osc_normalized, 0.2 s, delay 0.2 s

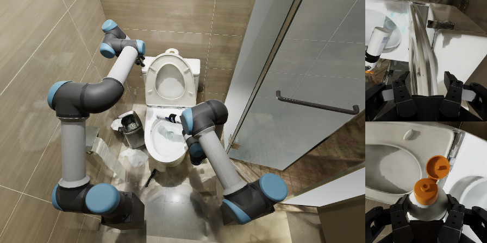R 542 -5 539, 94 24 -25, -20 -21 -96, 57. L 828 230 820, 7 -47 -88, 100 4 6, 56. Camera -186 43 1641, 55 -4 -84, -6 -100 0

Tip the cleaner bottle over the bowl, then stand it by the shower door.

[-0.016, -0.067, 0.029, -0.033, 0.021, -0.040, 0.58, 0.000, 0.000, 0.000, 0.000, 0.000, 0.000, -0.31]
